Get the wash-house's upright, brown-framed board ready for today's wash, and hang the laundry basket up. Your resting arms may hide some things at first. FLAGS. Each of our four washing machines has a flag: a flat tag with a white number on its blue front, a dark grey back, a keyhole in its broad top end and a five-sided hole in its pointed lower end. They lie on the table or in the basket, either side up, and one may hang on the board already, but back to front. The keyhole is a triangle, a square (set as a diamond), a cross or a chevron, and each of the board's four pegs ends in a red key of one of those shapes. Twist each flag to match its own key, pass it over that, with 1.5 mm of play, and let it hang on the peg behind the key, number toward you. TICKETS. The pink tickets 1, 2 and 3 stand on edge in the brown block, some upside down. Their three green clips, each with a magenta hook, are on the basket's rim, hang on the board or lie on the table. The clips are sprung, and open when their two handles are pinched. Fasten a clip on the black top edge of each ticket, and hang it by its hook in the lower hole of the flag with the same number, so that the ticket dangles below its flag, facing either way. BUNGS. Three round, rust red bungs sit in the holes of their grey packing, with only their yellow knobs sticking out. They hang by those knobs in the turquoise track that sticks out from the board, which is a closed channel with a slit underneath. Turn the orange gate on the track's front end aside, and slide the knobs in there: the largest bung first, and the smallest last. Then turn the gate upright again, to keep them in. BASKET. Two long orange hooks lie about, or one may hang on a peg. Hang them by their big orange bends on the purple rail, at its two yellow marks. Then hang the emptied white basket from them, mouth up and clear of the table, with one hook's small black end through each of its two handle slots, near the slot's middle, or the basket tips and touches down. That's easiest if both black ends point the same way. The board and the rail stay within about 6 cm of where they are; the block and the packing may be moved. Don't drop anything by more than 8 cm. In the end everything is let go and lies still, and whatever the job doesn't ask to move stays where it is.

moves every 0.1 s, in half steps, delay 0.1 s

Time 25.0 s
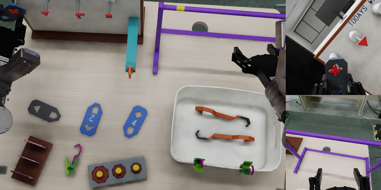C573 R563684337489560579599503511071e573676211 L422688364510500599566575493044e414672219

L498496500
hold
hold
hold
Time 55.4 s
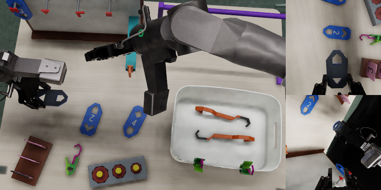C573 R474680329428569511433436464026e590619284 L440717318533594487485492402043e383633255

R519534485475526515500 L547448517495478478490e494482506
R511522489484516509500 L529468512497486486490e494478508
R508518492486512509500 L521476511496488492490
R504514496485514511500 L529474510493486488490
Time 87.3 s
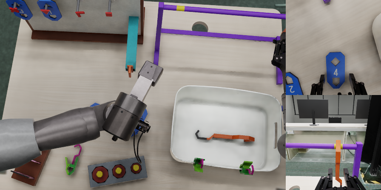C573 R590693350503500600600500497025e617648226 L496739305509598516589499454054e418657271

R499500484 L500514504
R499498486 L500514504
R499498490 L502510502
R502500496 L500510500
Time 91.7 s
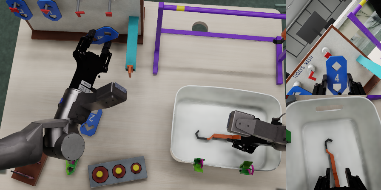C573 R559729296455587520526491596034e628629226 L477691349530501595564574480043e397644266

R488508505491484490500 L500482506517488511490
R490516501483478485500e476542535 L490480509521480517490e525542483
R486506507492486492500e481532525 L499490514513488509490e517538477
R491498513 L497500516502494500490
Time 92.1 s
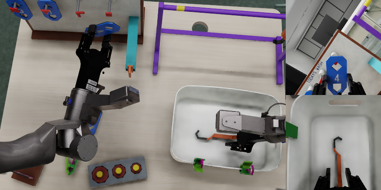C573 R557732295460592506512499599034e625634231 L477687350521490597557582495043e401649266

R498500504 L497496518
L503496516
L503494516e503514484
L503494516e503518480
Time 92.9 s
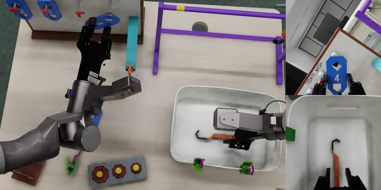C573 R556731296460591506512499599034e624635232 L477687355520490598557582497043e403654263

L502494502
L502494502
L502494502
L502496502
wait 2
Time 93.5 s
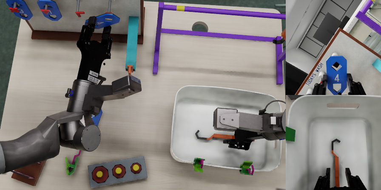C573 R556731296460591506512499599034e624635232 L477687355520490597558582497043e403654263

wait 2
L500500504
L500500506
L498500508498502502490
L498502508
L497500510e499508488
L499502510e503512486
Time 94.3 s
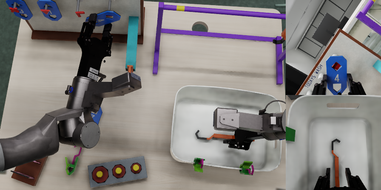C573 R556731296460591506512499599034e624635232 L478686357521490597557582496043e403653263

L495504510
L495504512
L495504510
L494502508
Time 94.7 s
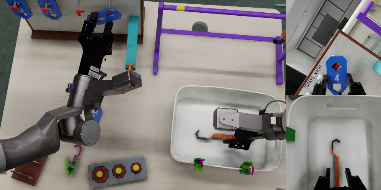C573 R556731296460591506512499599034e624635232 L478686358521490597558582495043e403655262

L494502506
L494502506
L494502506
L494502506
L494502506
L494502506
L494502506
L494502506
L494502506
L494502506
L494502506
L492502500
L492502494
L492502492
L490500493
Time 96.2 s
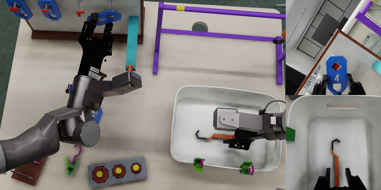C573 R556731296460591506512499599034e624635232 L478687357521491597557582495043e403655261

L493500490
L495502488e495508482
L498502492e497508484
L494504496
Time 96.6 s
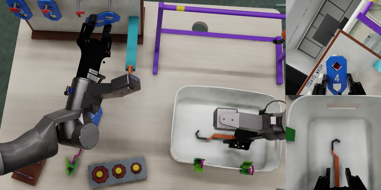C573 R556731296460591506512499599034e624635232 L477686356521490597557582496043e402655260

L496502498
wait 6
L500500504498498500490
L500500506
L502500508
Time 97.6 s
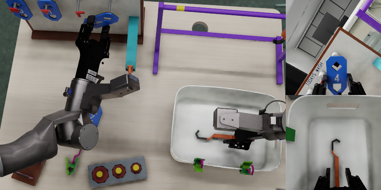C573 R556731296460591506512499599034e624635232 L476687356520491598557582496043e402655259

L502498508
L501498510
L501498512e508508496
L501500514e508510496
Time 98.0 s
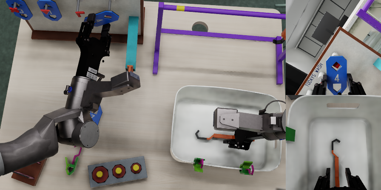C573 R556731296460591506512499599034e624635232 L476687357520492598557582495043e402656259

L499500512
L499500510
L498498508
L498498506
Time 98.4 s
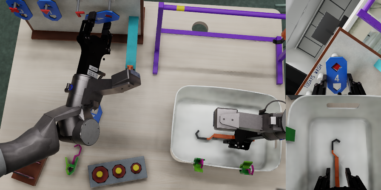C573 R556731296460591506512499599034e624635232 L477687358520492598557582495044e403657259

L498498506
L498498506
L498498506
L498498504
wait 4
L498498496496492500490
L497498490492484500490
L497498490492486500490
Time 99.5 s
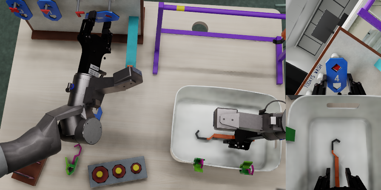C573 R556731296460592506512499599034e624635232 L477687359516494598557582496044e404657259

L499500488492488498490
L501500484490486499490
L505500484492490498490
L509500487e509514483
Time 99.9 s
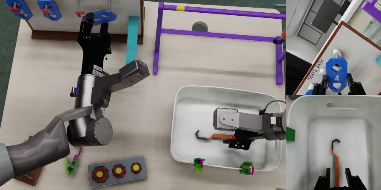C573 R556731296460592506512499599034e624635232 L475687357506500600557582497044e406659257

L506502492e505510486
L504506492
L504504494
L506502494
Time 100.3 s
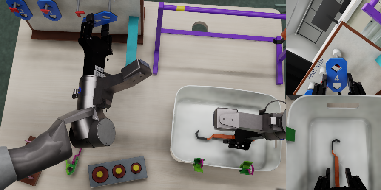C573 R556731296460592506512499599034e624635232 L475686357505501600557582497044e406661256

L504502496
L502502496
hold
hold
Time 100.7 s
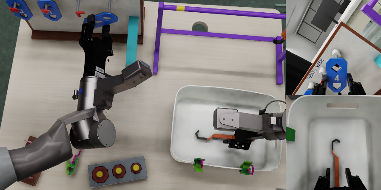C573 R556731296460592506512499599034e624635232 L476687356505501600557582496044e407661256

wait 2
L500500502
L500500506500498500490
L500500508
L500498508500496500490
L499498510
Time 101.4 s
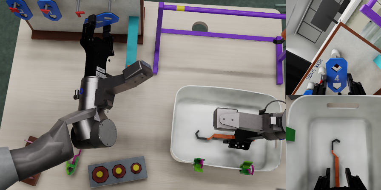C573 R556731296460592506512499599034e624635232 L476687356504501600557582496044e407661256

L501498512
L499498514
L499498514
L499498512e504506496
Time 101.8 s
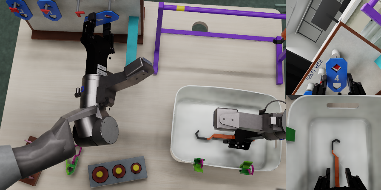C573 R556731296460592506512499599034e624635232 L476687358504501600557582497044e408662256

L498498508e504506494
L496498504
L496498504
L496498504
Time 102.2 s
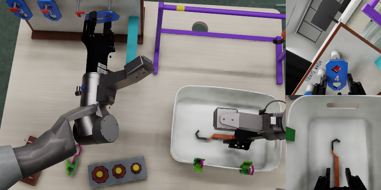C573 R556731296460592506512499599034e624635232 L477687359504502600557582497044e409662256

L496498504
L496498504
L496498504
L496498502
L496498502
L496498502
L498498502
L498498502
L498496498496494500490
L498496492492488500490
L497496490494490500490
L499496488496490498490
L503498484492490498490
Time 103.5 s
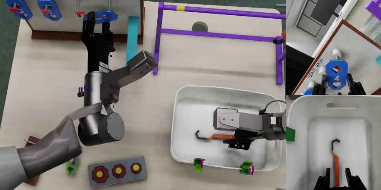C573 R556731296460592506512499599034e624635232 L475686358496506600557582497044e411664255

L507500486494492498490
L506498492e511512485
L506502496e505508488
L504506496
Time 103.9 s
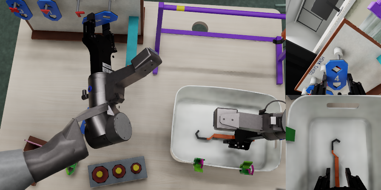C573 R556731296460592506512499599034e624635232 L476686356491508599557582498044e414666254

L504504496
L504502496
L504502496
L504502498
hold
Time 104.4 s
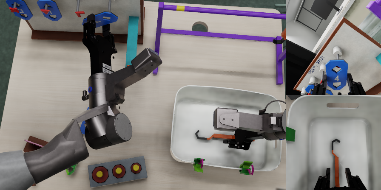C573 R556731296460592506512499599034e624635232 L476686356492509599558582498044e414666253

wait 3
L500500502
L500500504
L500500506
L500498508
L501498510
L501498512
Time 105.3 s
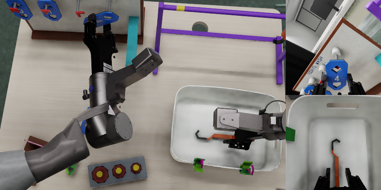C573 R556731296460592506512499599034e624635232 L476687357492509599558582497044e414667253

L499498512
L499496512e506504496
L499496510e506504496
L496496506
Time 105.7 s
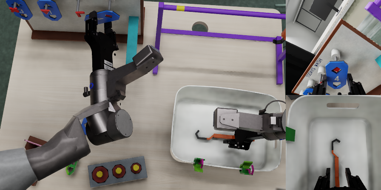C573 R556731296460592506512499599034e624635232 L477687358492509599557582497044e415667254

L496496504
L496496504
L496496504
L496496504
L496496504
L496496504
L496496504
L496496504
L496496504
L496496504
L496496504
L496496498498494500490
L496496492494490500490
L495496490494492500490
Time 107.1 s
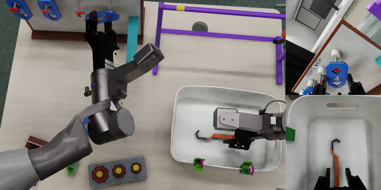C573 R556731296460592506512499599034e624635232 L476687358490511599557582497044e417668253

L497498490494492500490
L499500486494490500490
L501500488494492498490
L502502492
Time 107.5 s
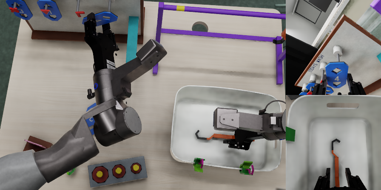C573 R556731296460592506512499599034e624635232 L476686356483515598557582498044e419669252

hold
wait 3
L500500504
L500500508
L501498512
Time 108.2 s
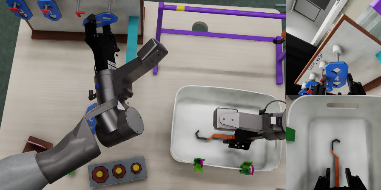C573 R556731296460592506512499599034e624635232 L476687356482516597558582497044e420670252

L501498512
L501500512
L501500512
L500500508
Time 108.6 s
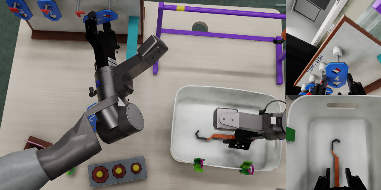C573 R556731296460592506512499599034e624635232 L476686358482516597558582497044e421670253

L500500506
L500500504
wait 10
L500500498498496500490
L500500492494490500490
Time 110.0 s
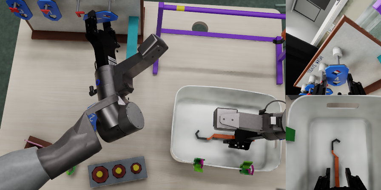C573 R556731296460592506512499599034e624635232 L476686358482516597558582497044e422670253

L500500492496492498490
L501502490496492498490
L497502488492488500490
L501502490494490500490
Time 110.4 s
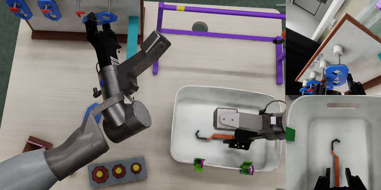C573 R556731296460592506512499599034e624635232 L475686356475520595558582498044e426672252

Le519510485
Le507506488
L498506498
hold
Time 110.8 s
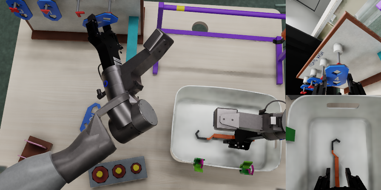C573 R556731296460592506512499599034e624635232 L476686356472521594558582499044e429673250

hold
hold
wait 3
L502502502500500494490
L504504504499500486490
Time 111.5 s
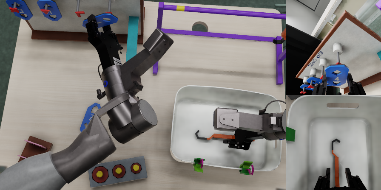C573 R556731296460592506512499599034e624635232 L476687356472521594558581499044e429673249

L506502504499500484490
L508500502499500484490
L508502502499500484490
L508502502499500484490
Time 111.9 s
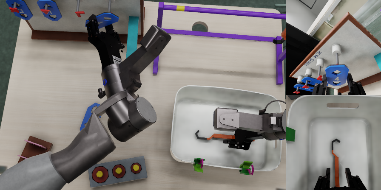C573 R556731296460592506512499599034e624635232 L477687356475525594566575498044e430674249

L504502506499500490490
L502498508e508504494
L502498508e508502496
L500502506
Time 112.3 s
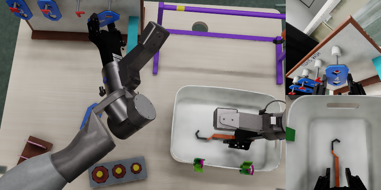C573 R556731296460592506512499599034e624635232 L478687357476526594570571498044e431674248

L500502508
L501498510
L500498506
L502498504
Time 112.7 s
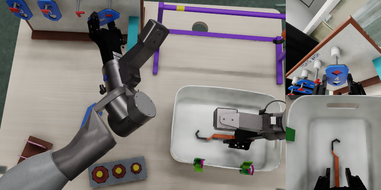C573 R556731296460592506512499599034e624635232 L477688359476526593570571498044e431674249

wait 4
L500498508
L501498514
L505500510499500484490
L506502504498500470490
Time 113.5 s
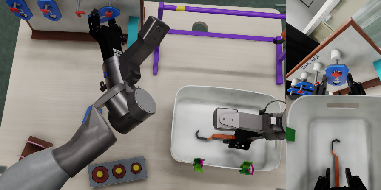C573 R556731296460592506512499599034e624635232 L478688360477527593572570497044e432674249

L506500500500500464490
L504502500500500464490
L504502500498500464490
L502502500498500466490
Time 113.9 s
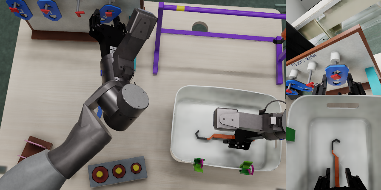C573 R556731296460592506512499599034e624635232 L480688361485533593587549496044e432675247

L502502500498500466490
L502504500498498464490
L502502500498498464490
L504502498498500464490
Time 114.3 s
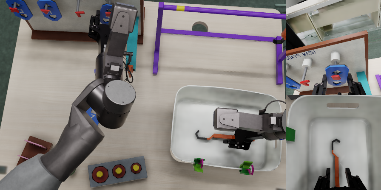C573 R556731296460592506512499599034e624635232 L481689361495537593597525496044e431675243

L502502500498500466490
L502504500498498466490
L498504504499498480490e509504483
L498506508
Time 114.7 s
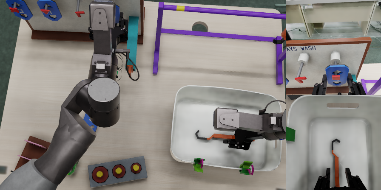C573 R556731296460592506512499599034e624635232 L483689361504538592600501496044e431676239

L498506506
L498506508
L499506510
L498504508
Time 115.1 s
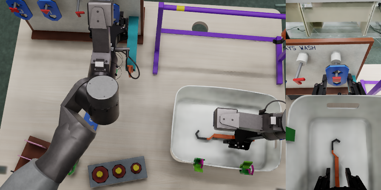C573 R556731296460592506512499599034e624635232 L483691363504539592600500496044e433676239

L498500504500500500514
L500498502500500500511
L500500500500500500508
hold
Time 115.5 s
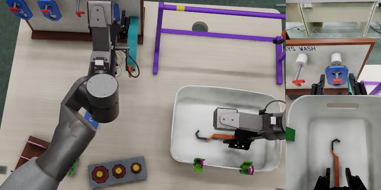C573 R556731296460592506512499599034e624635232 L483691364504539592600500496054e433676239

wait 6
R492512500 L499494484
R484522501 L498488472
R486522499 L501490476
R490520499 L501492480
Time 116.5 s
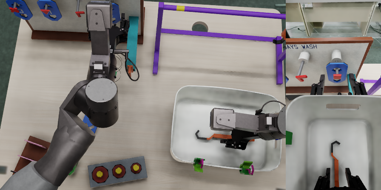C573 R554734296460591506512498599034e623637233 L482690361504539592600499496054e432677237

R494518498 L499492480
R492516498 L499494482
R494514498 L501494486
R494514498 L501494486
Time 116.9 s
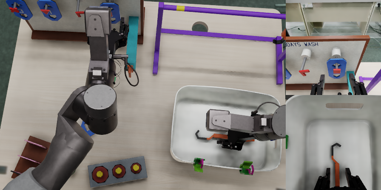C573 R553737296460592506512499599034e622639234 L482688357504539592600499496054e431677235

R496510498 L501496490
R496510498 L500500496
R496512500
R496510498
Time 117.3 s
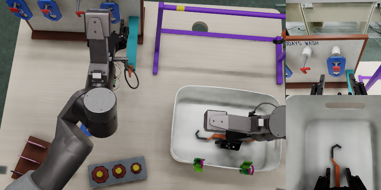C573 R552739296460592506512499599034e621640234 L482688356504539592600499496054e431677234

R498504498500498502467
R500502500500498500467
R502502498498500500479
R500502498500500500491
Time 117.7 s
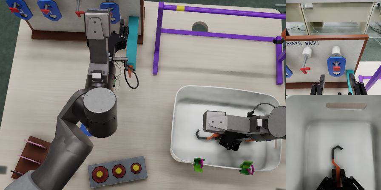C573 R552740296459591506511499599010e621641234 L482688356504539592600499496054e431677234

R502502498500500500491
R502502498500500500491
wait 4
R502482500
R502462500
R496456506508492496491 L493502486506514508500
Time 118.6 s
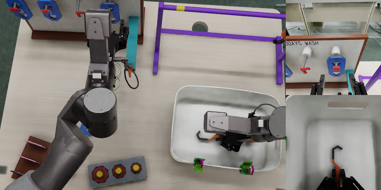C573 R552738295460591505511500599010e621640234 L482688356504539592600500496054e429676234

R495462510513486489491 L487504475513526517500
R492468508515484487491 L480510469513530521500
R491468511515482489491 L488510469515530519500
R491468513515482489491 L488508469517530519500
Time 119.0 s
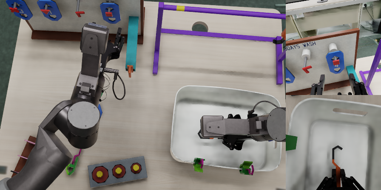C573 R552732296467594509502491600010e623637234 L480688351517531594597511479054e415672231

R489468515515482487491 L492512468515530521500
R487468517515482487491 L492510470515530521500
R483468519515482489491 L494510470515530519500
R481466519515482489491 L492512470515530519500
